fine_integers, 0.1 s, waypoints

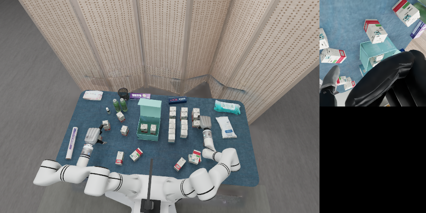R 499 -304 101, 24 51 -82, 96 1 29, 37, tips -20 97 123, -32 132 134, -30 88 80, -45 93 66, -61 88 57. L 314 353 213, 40 -58 -70, 90 11 42, 105, tips -1 57 145, 7 161 142, 18 90 83, 33 90 74, 51 91 69. Camera -86 -44 1317, 50 4 -86, 7 -100 0
49852,-30412,10073,-19176,-21015,-8444,3663,-2044,9664,12317,-3158,13176,13444,-2966,8759,7954,-4550,9266,6612,-6059,8782,5718,31430,35346,21282,16950,16379,-1597,10500,-86,5736,14474,672,16053,14206,1813,9013,8326,3305,8983,7372,5116,9094,6920

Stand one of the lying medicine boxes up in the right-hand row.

49925,-30649,10175,-19259,-20944,-8496,1967,-2051,9644,12339,-3158,13176,13444,-2966,8758,7954,-4549,9266,6612,-6058,8783,5717,31430,35346,21282,16950,16379,-1597,10500,-88,5736,14475,672,16053,14206,1813,9013,8325,3305,8983,7373,5116,9094,6920
